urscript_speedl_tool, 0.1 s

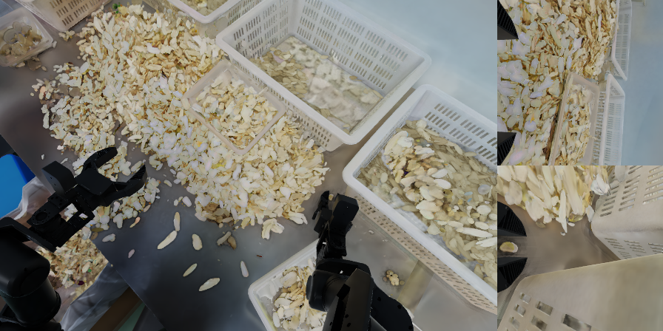R 252 792 227, 26 57 78, 95 0 -31, 24. L -294 629 292, 49 29 82, 86 -2 -51, 94. Camera 815, 0 92 39, 100 0 0

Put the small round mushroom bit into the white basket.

speedl(in_tool([-0.017, 0.000, 0.020, 0.00, 0.00, 0.00]), a=5) # right
rq_move(189) # right
speedl(in_tool([0.000, 0.000, 0.000, 0.00, 0.00, 0.00]), a=5) # left
rq_move(0) # left
